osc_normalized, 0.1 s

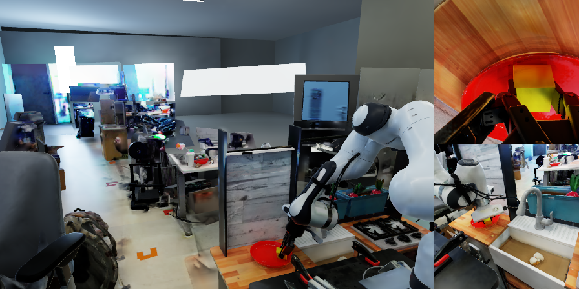R 572 57 24, 19 32 -93, -87 49 0, 41. Camera -349 609 747, 94 -27 -23, -27 -96 0

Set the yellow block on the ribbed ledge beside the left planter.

[-0.020, -0.034, 0.109, -0.012, 0.005, -0.008, 0.99]
